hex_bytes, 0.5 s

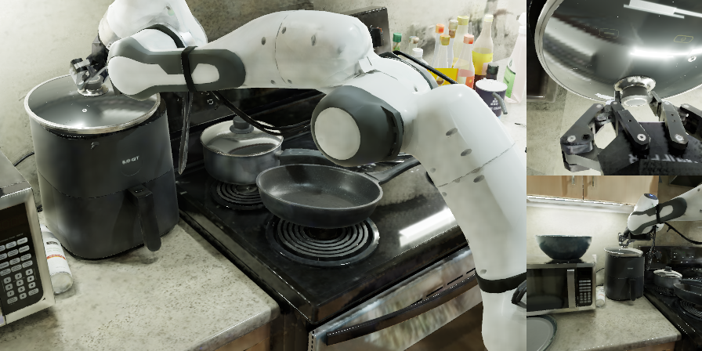R -340 487 1224, -52 70 49, -70 -1 -72, 47. Camera 791, 0 50 87, 100 0 0

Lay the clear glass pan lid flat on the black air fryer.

8037FB8048087F87FFEBA
